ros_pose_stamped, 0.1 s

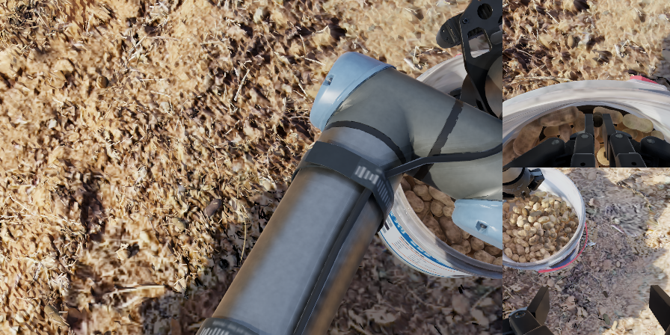R 378 -338 453, 47 -1 -88, 1 -100 2, 88. L 652 -155 197, 27 14 -95, 44 -90 0, 10. Camera 369 57 953, 26 4 -97, 1 -100 -4
right_pose: {position: {x: 0.3784, y: -0.3382, z: 0.4530}, orientation: {x: 0.970, y: 0.009, z: 0.242, w: 0.007}}
right_gripper: {position: 0.0876}
left_pose: {position: {x: 0.6516, y: -0.1547, z: 0.1967}, orientation: {x: -0.962, y: -0.223, z: -0.151, w: 0.037}}
left_gripper: {position: 0.0103}

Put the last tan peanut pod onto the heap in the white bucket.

left_pose: {position: {x: 0.6459, y: -0.1577, z: 0.2177}, orientation: {x: -0.962, y: -0.223, z: -0.153, w: 0.035}}
left_gripper: {position: 0.0100}
